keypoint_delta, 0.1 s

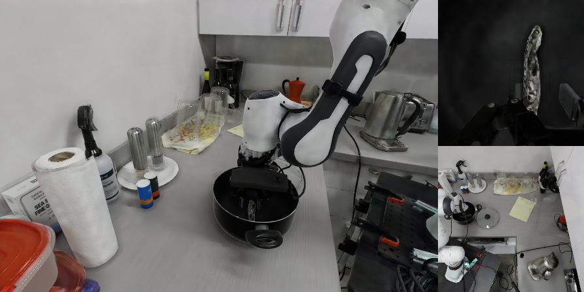R 105 460 483, 0 100 2, -99 0 16, 45. Camera 501, 1 47 88, 100 -2 0

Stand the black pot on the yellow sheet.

R516408495496499498505500496
